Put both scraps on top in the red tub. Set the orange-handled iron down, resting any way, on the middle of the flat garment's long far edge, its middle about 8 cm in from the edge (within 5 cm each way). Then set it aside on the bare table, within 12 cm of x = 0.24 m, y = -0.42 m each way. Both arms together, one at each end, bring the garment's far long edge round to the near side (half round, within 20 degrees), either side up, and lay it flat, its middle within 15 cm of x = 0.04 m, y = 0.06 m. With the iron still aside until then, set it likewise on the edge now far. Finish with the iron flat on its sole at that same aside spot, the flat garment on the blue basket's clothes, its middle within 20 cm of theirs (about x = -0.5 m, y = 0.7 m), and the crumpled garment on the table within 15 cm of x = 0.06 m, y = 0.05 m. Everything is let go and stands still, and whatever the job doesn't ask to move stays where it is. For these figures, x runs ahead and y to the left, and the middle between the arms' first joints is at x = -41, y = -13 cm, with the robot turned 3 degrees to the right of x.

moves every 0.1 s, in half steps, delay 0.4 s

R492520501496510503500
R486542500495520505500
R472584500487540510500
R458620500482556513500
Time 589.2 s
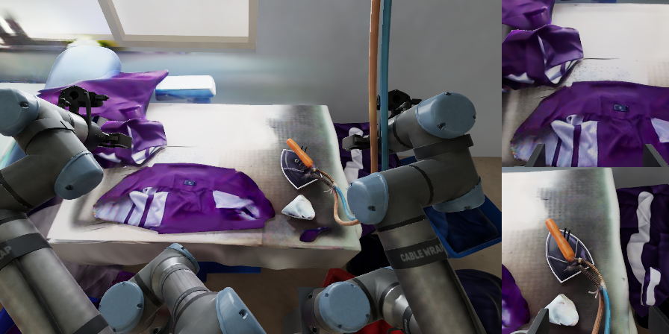C556 R582646366499588547600502499087 L408645364501587548600500499088

R447652499478572517500
R437676498474582520500
R433690499472590520500
R431696499473592522500
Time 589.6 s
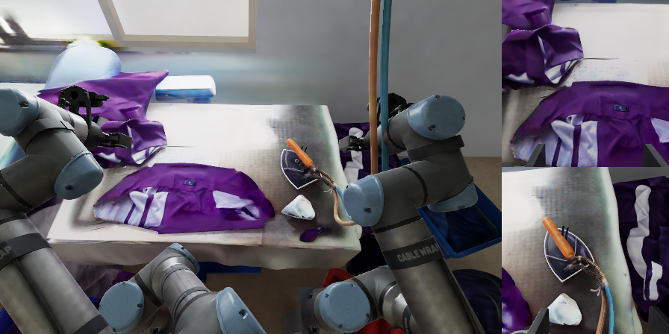C556 R580650366501589545600504491087 L408645364501587548600500499088

R429700498471594522500
R429700498471596522500
R427702496471596522500
R427702496471596522500
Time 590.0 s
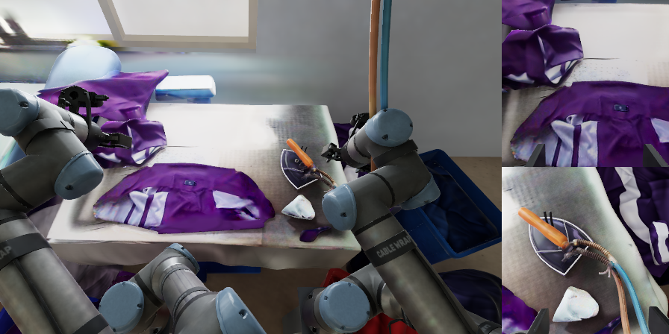C556 R572673366507594532589509454087 L408645364501587548600500499088

R429696496471594522500
R431690495471590522500
R441664496474578518500
R451638497478566515500
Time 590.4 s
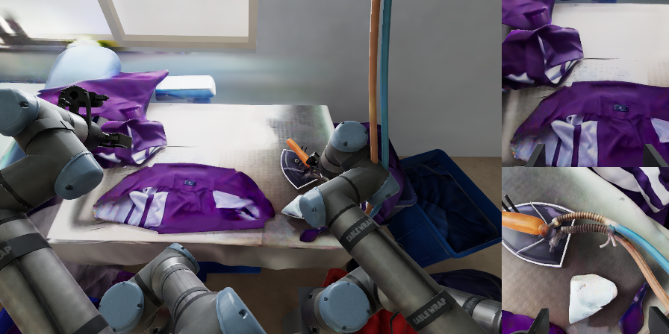C556 R564694366508598519567509426087 L408645364501587548600500499088

R467594496485546510500
R480560499491528507500
R488532500496516503500
R494516499498508502500
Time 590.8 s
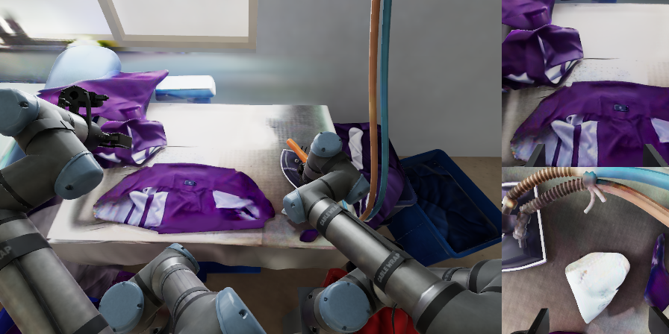C556 R556716366503600506535504406087 L408645364501587548600500499088

R498508500
R498504500
hold
hold
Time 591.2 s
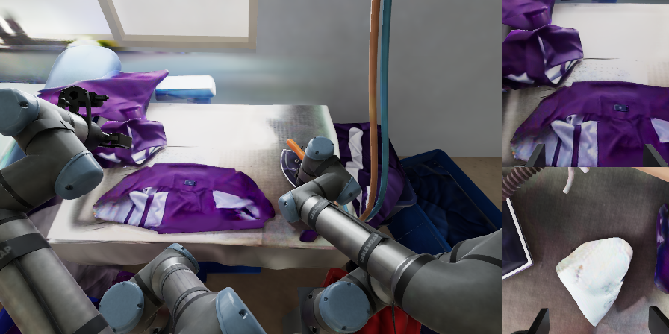C556 R553725366500600500520500402087 L408645364501587548600500499088

hold
hold
R498522498500496500500
R494548497500492500500
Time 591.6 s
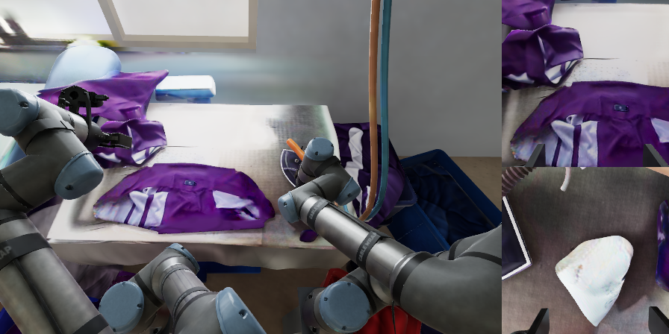C556 R553726366500600500519500402087 L408645364501587548600500499088

R491580495500490500500
R487604496500488500500
R489606495500490500500
R494602497500492500500
R495582497
R498566498
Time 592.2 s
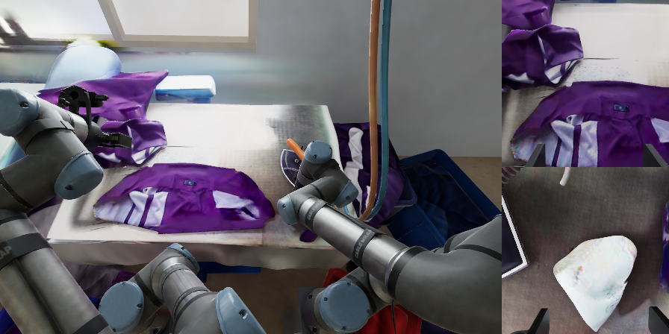C556 R552731365500600500521500402087 L408645364501587548600500499088

R498544498500498500460
R498526498500500500460
R498514498500500500460
R498506500
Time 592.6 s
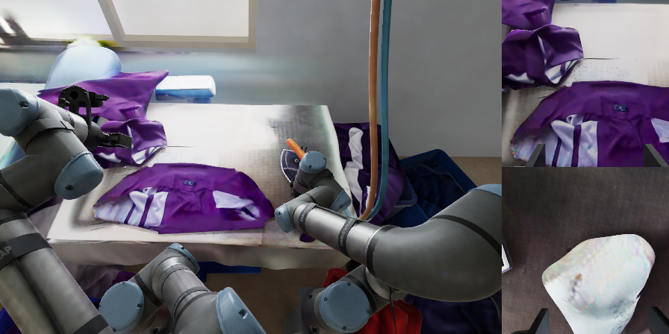C556 R551743365500600500524500403087 L408645364501587548600500499088

R500504500500500500460
R500502500500500500460
R500500500500500500460
R500500500500500500460
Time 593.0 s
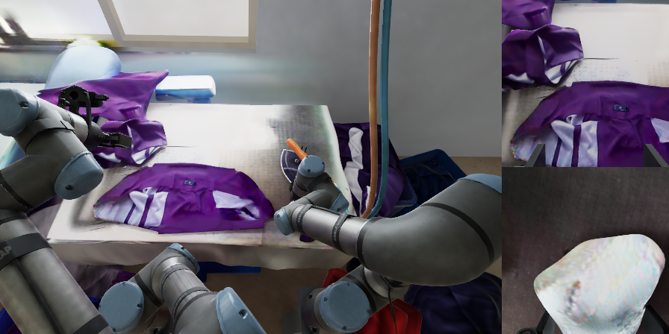C556 R551747365500600500524500403072 L408645364501587548600500499088

R500500500500500500460
hold
hold
hold
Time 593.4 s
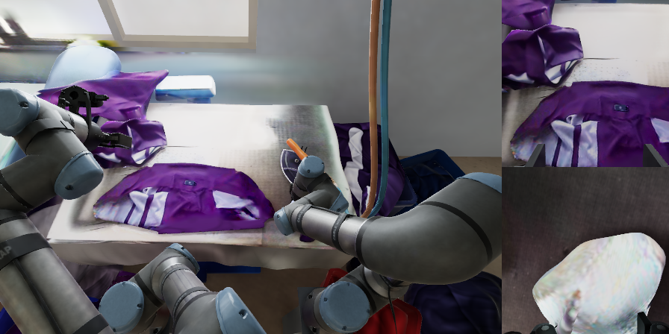C556 R551748365500600500524500403059 L408645364501587548600500499088

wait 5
R500474500500502500490
R500450500500506500490
R520408487500512500490
R539372476500520500490
R586382448500524500490
R625402424500528500490
R659436406500528500490
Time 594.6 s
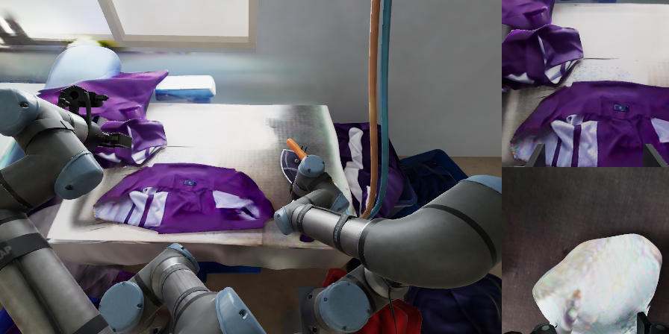C556 R551745365500600500523500403059 L408645364501587548600500499088

R679464391500528500490
R690482383500528500490
R694492381500526500490
R695500377500526500490
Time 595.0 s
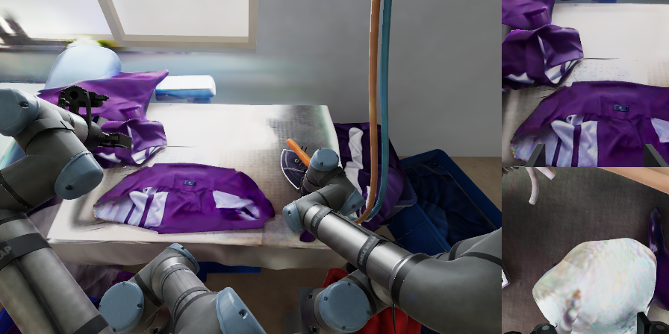C556 R560732360500600500514500401059 L408645364501587548600500499088

R695504377500526500490
R693512373500526500490
R692518371500528500490
R688530367500528500490
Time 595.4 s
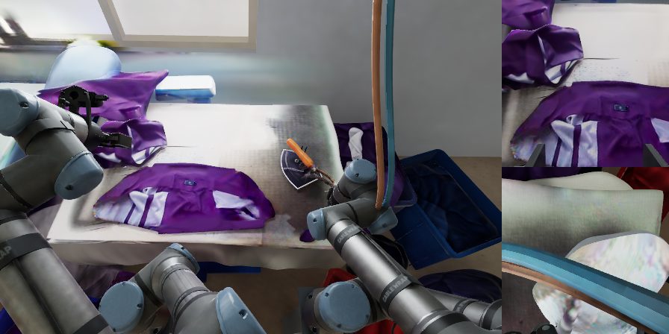C556 R585728345500600500501500400059 L408645364501587548600500499088

R684540366500528500490
R679554365500528500490
R675566361500526500490
R669580360500526500490
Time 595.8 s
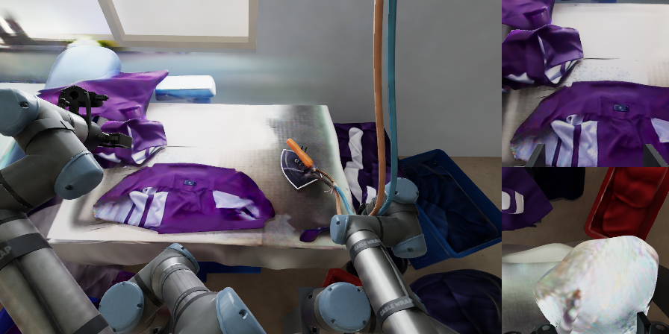C556 R606730332500600500492500400059 L408645364501587548600500499088

R662590359500526500490
R654602360500528500490
R651610360500528498490
R641624366500528498490
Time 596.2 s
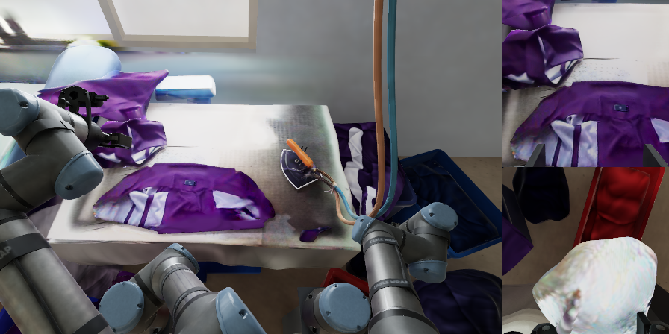C556 R627736317500600500480500402059 L408645364501587548600500499088

R635636368500528498490
R624652376500528500490
R614666386500530500490
R599682398500524500490
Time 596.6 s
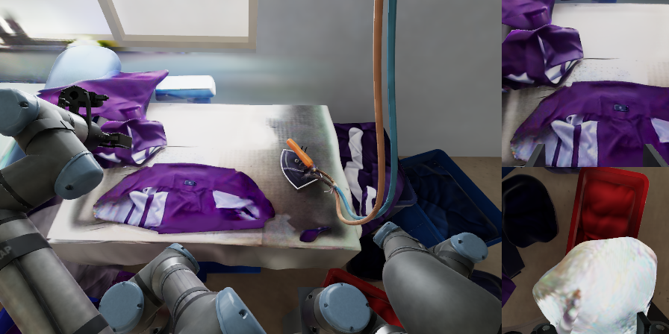C556 R649749299500600500468500405059 L408645364501587548600500499088

R587696411500518500490
R571708426500510500490
R558716440
R542722454
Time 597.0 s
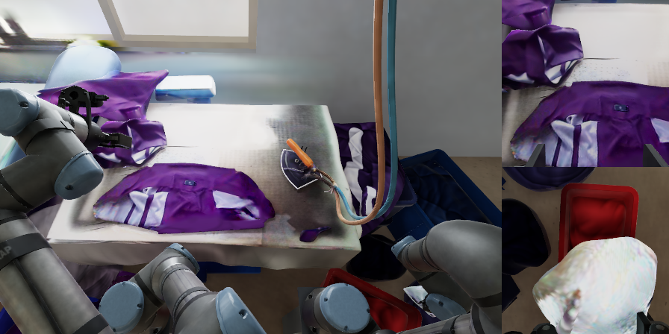C556 R662765286500600500458500409059 L408645364501587548600500499088

R530728466
R517730477
R508732485
R503732492
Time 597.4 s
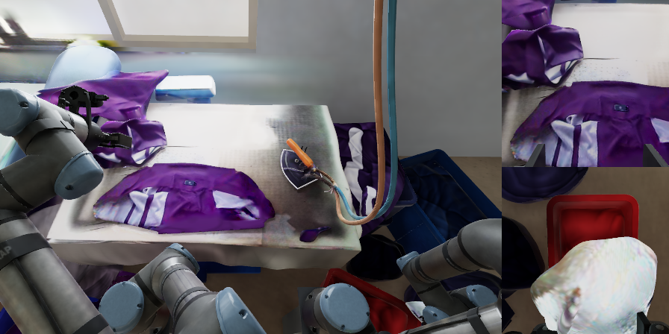C556 R671789277500600500453500412059 L408645364501587548600500499088

R499734494
R497730496
R497728496
R497702496
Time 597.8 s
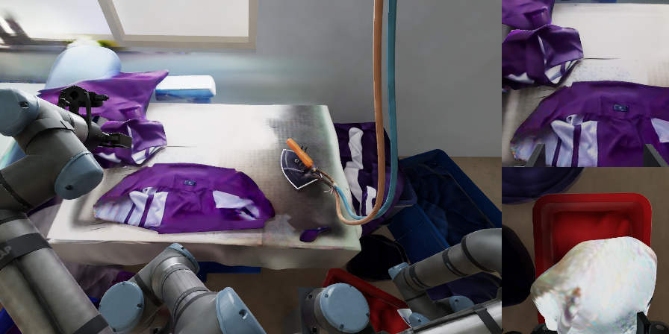C556 R674819274500600500453500412058 L408645364501587548600500499088

R497676496
R497642496
R498616498
R500580498500500500529
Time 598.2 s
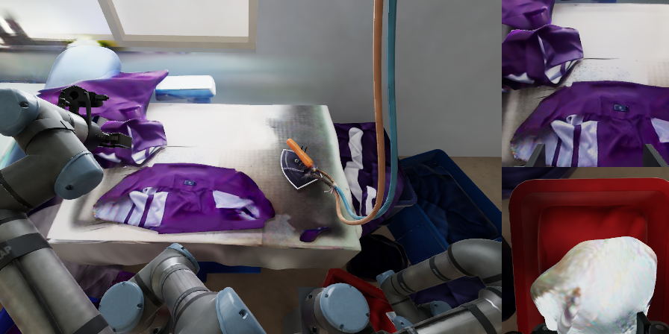C556 R675847274500600500453500412058 L408645364501587548600500499088

R500552498500500500529
R500528498500500500529
R500514500500500500529
R500506500500500500529
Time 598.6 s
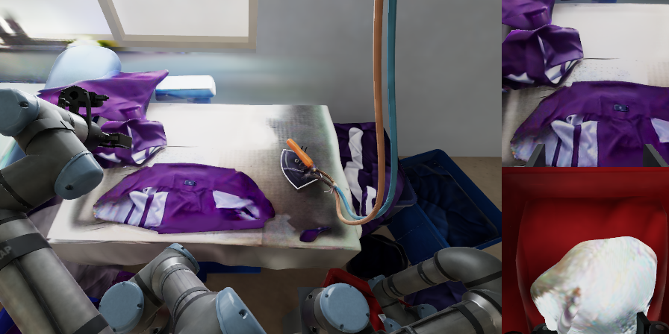C556 R674862274500600500453500412058 L408645364501587548600500499088

R500504500500500500513
hold
hold
hold
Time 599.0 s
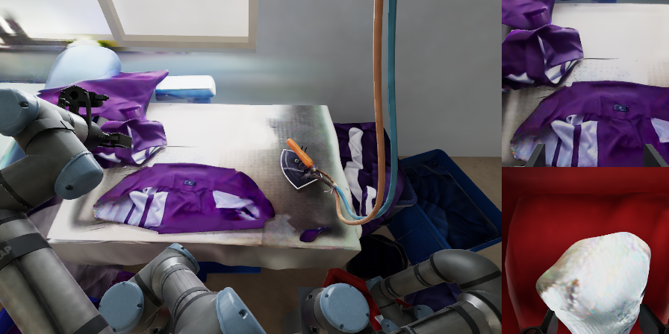C556 R674867273500600500453500412088 L408645364501587548600500499088

hold
hold
hold
hold
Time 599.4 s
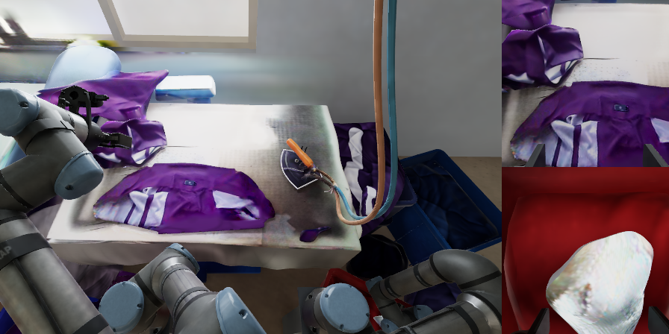C556 R674867273500600500453500412087 L408645364501587548600500499088

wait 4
R502474500500498498500
R502448500500496498500
R502398500500492498500
R502356500500488500500
R502320500500486500500
R500296500500484500500
R498282500500482500500
R498276498500482500500
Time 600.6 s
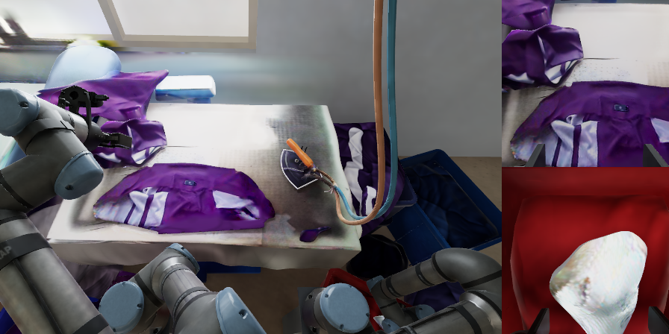C556 R674859273500600500455500411087 L408645364501587548600500499088

R496272501500482500500
R494270501500482500500
R489270506500482500500
R483272510500482500500
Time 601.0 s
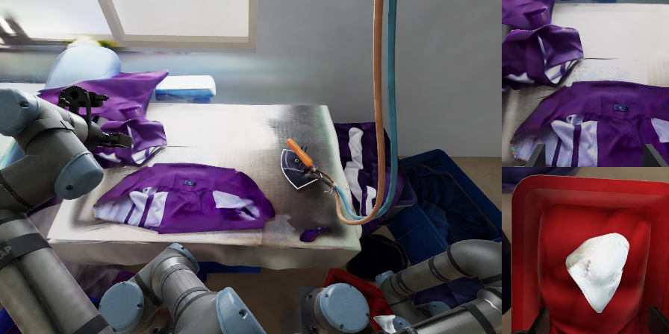C556 R675835274500600500461500408087 L408645364501587548600500499088

R473274522500480500500
R462276529500480500500
R447282544500480500500
R437288553500480500500
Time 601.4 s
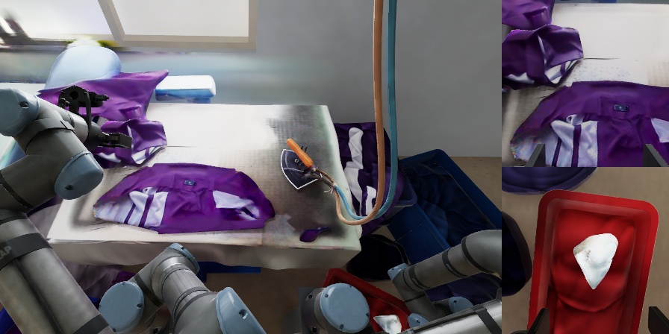C556 R674810274500600500467500406087 L408645364501587548600500499088

R418298568500478500500
R406308579500478500500
R390326594500478500500
R377340604500478500500
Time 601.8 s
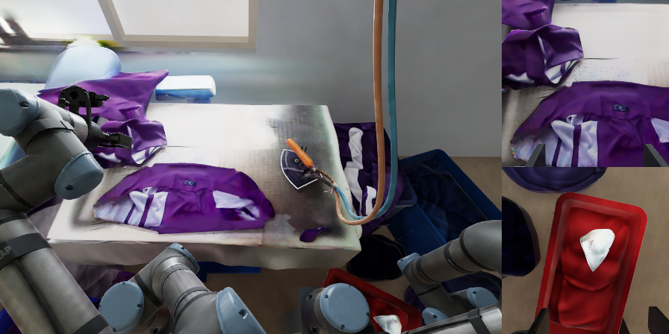C556 R671783277500600500475500403087 L408645364501587548600500499088

R364358613500480500500
R357372620500480502500
R345388622500480502500
R337398623500480502500
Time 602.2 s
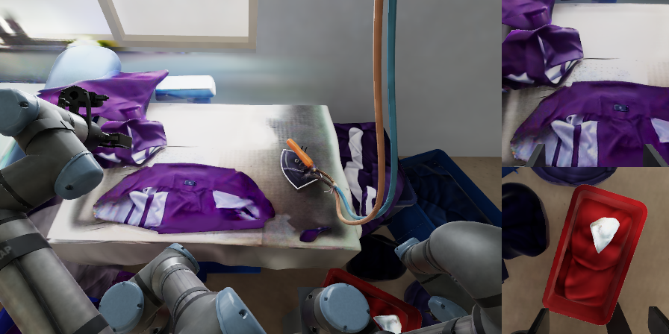C556 R661760287501600500484500401087 L408645364501587548600500499088

R326410619500480500500
R320420615500480500500
R311432609500480500500
R306442603498480500500
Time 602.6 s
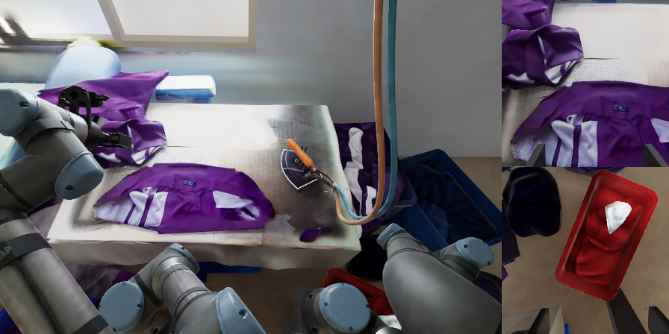C556 R642742303500600501493501400087 L408645364501587548600500499088

R299454594498480500492
R294464589498482500492
R289476581500482500489
R286484574500482500489
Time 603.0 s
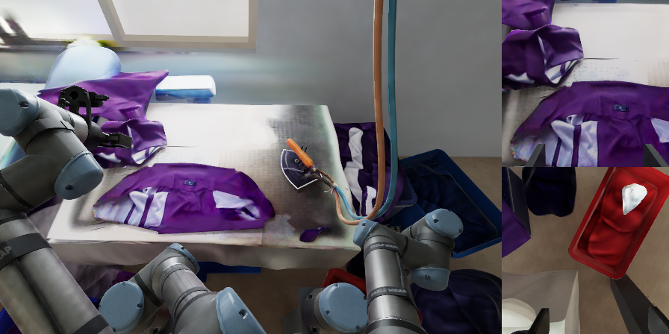C556 R623733316500600501501501400087 L408645364501587548600500499088

R287490569500482500490
R289496565500482500494
R316498553500484498494
R343498546500486500500
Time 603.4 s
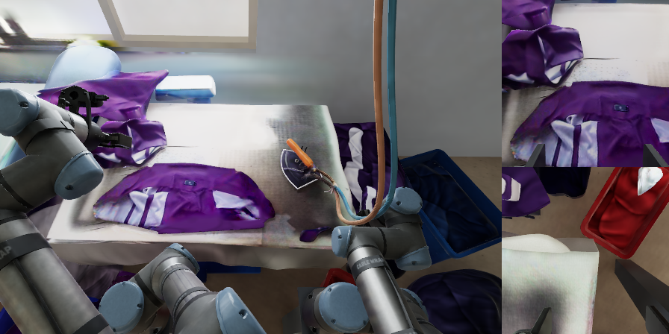C556 R598728328500600500509500400081 L408645364501587548600500499088

R391498531500490500500
R430498520
R461498511
R481498507
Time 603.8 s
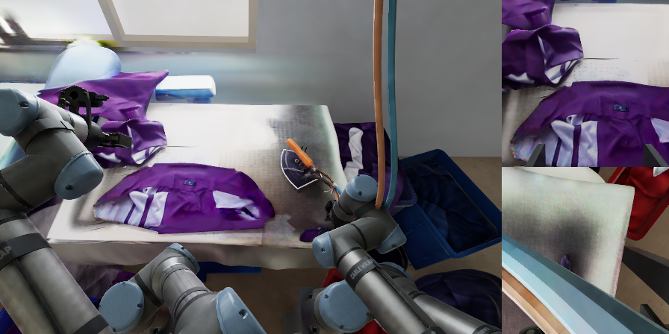C556 R572728337500600500517500401073 L408645364501587548600500499088

R490498503
R494498503
hold
hold
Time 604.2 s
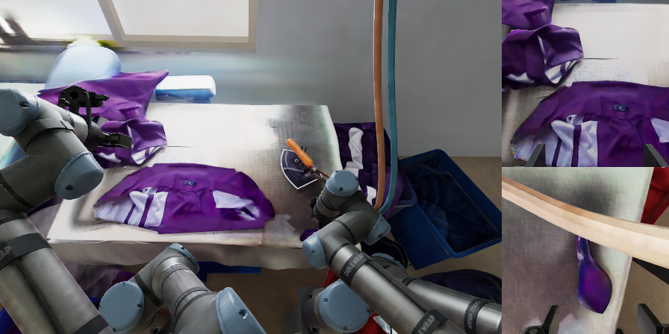C556 R564727339500600500519500402072 L408645364501587548600500499088

hold
hold
hold
R502524498
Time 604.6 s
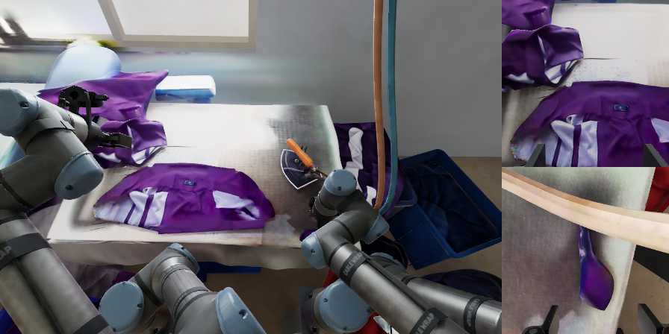C556 R563727339500600500519500402072 L408645364501587548600500499088

R501548496
R501578492500498498500
R501602492
R501604492
R501598494
R503580494
R503564495
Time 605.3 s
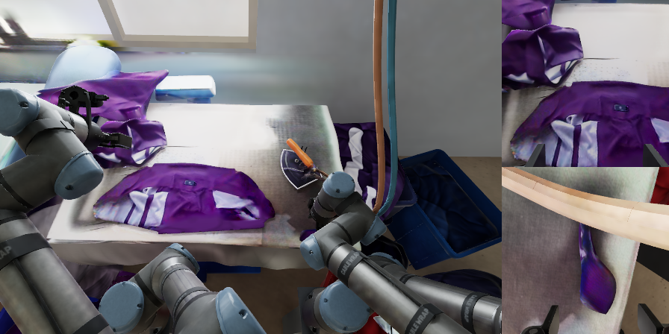C556 R563733339500600500520500402072 L408645364501587548600500499088

R503542495500498500460
R502526498500498500460
R502514498500498500460
R502508498
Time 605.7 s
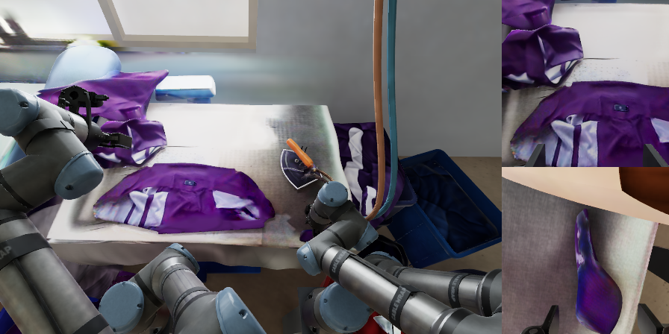C556 R562743339500600500520500402072 L408645364501587548600500499088

R502504498500500500460
R502504498500500500460
R502502498500500500460
R502502498500500500460
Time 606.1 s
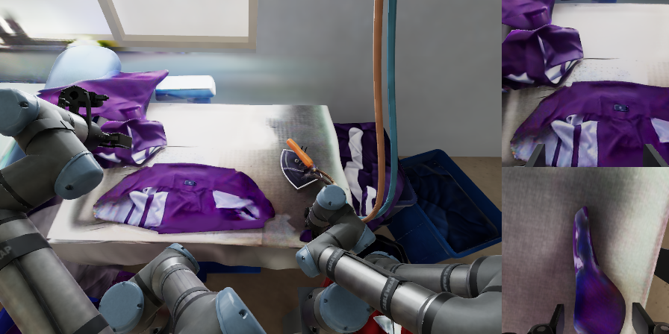C556 R563747339500600501521500402048 L408645364501587548600500499088

R502500498498500500460
hold
hold
hold
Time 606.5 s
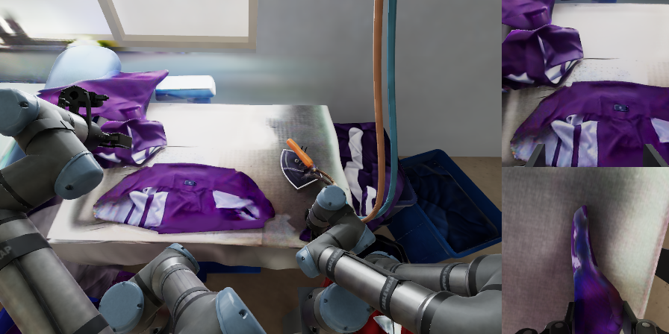C556 R563747339500600501521501402043 L408645364501587548600500499088

hold
hold
hold
hold
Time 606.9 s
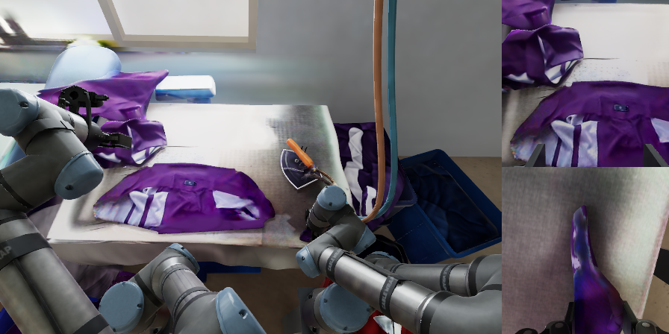C556 R563748338500600500521500402043 L408645364501587548600500499088

hold
R498476502502504500490
R500452502502508500490
R520410495502516500490
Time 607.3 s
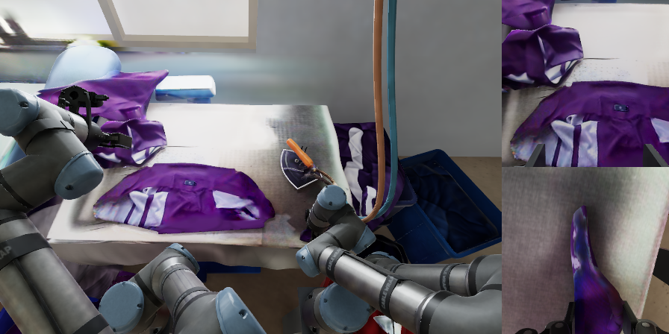C556 R563747338500600500521500402043 L408645364501587548600500499088

R541376488500524500490
R591382473500530500490
R636400459500534500490
R672434446500536500490
R696460439500534500490
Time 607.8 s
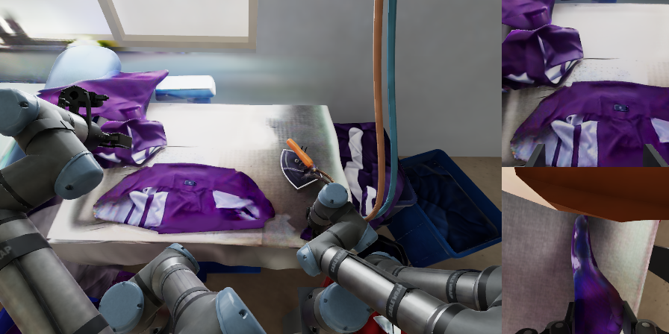C556 R564741338500600500517500401043 L408645364501587548600500499088

R707484433500534500490
R712498429500532500490
R710518423500534500490
R709532419500534500490
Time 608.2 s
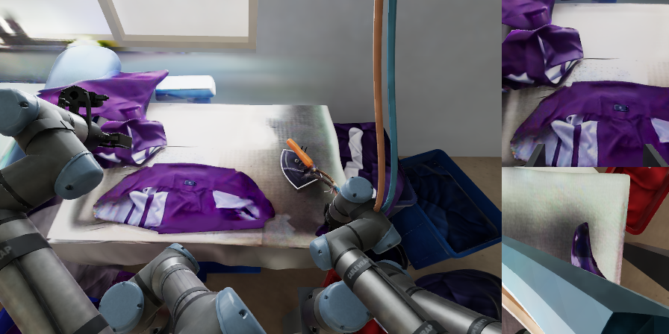C556 R577730335500600500505500400043 L408645364501587548600500499088

R698558412500536500490
R689578408500536500490
R670606402500538500490
R653628396500538500490
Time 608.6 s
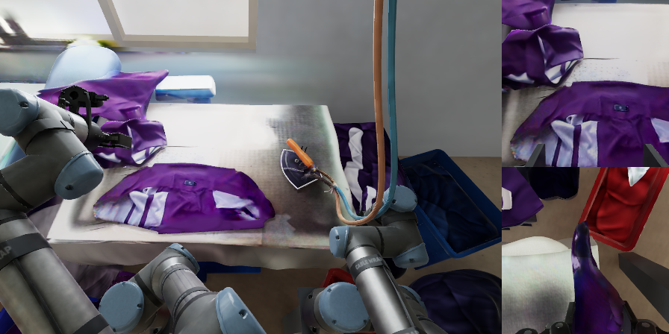C556 R602729327500600500491500400043 L408645364501587548600500499088

R629652396500538500490
R609670398500540500490
R588688407500536500490
R572700418500532500490
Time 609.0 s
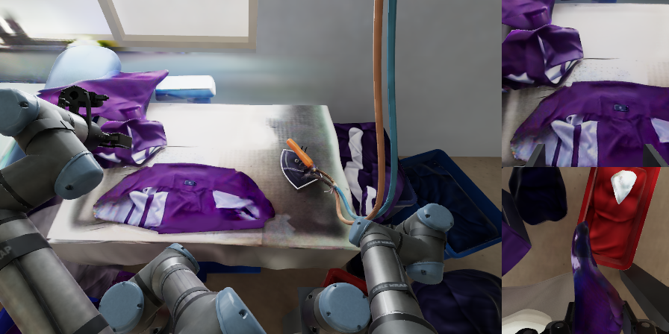C556 R628739316500600500474500404043 L408645364501587548600500499088

R555710430500522500490
R543716442500514500490
R530720454500508500490
R523724465
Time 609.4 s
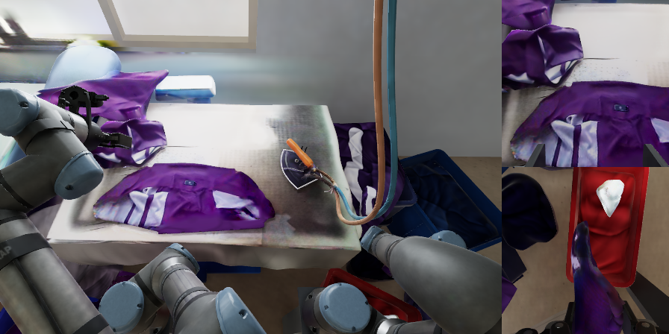C556 R640757306500600500460500408043 L408645364501587548600500499088

R514726472
R509728479
R504728485
R499730490
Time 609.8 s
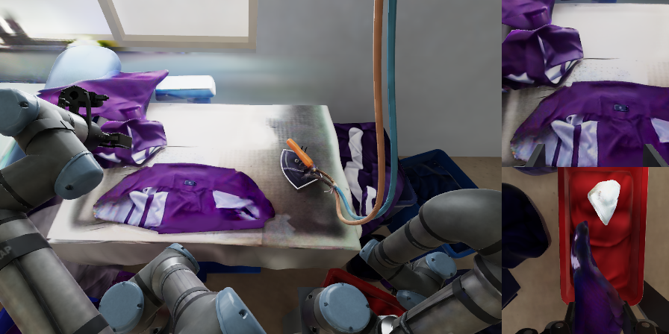C556 R646782299500600500454500411043 L408645364501587548600500499088

R497730492
R495730495
R495726495
R495722495
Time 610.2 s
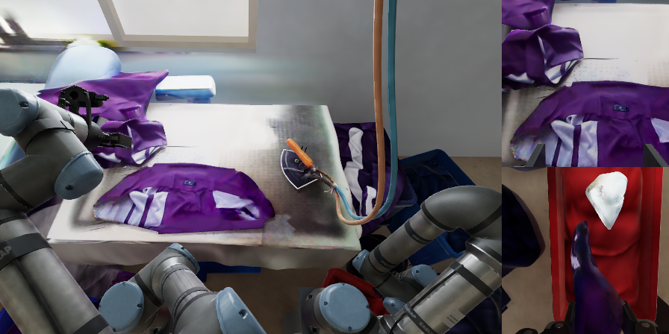C556 R649813297500600500453500412043 L408645364501587548600500499088

R495696495
R495670497
R495638497
R497614496
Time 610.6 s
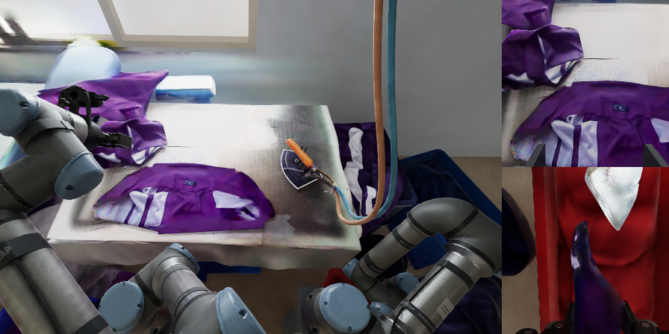C556 R649837297500600500453500412043 L408645364501587548600500499088

R498578498500500500529
R498550498500500500529
R498526498500500500529
R498514498500500500529
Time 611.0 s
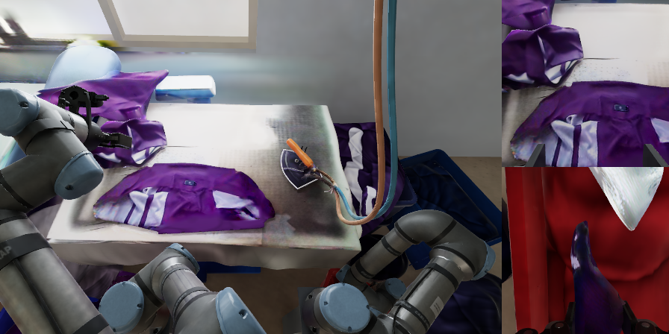C556 R648858296500600500453500412043 L408645364501587548600500499088

R498506498500500500529
R500502498500500500513
hold
hold
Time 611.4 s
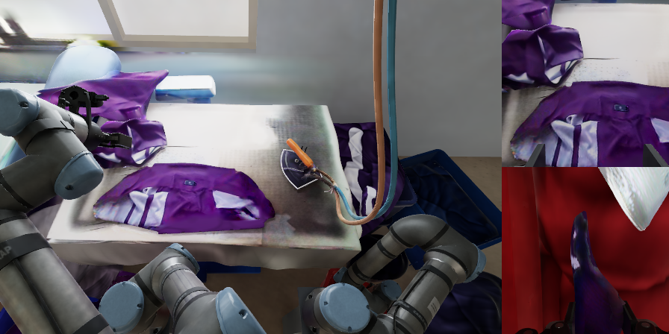C556 R648866296500600500453500412051 L408645364501587548600500499088

hold
hold
hold
hold
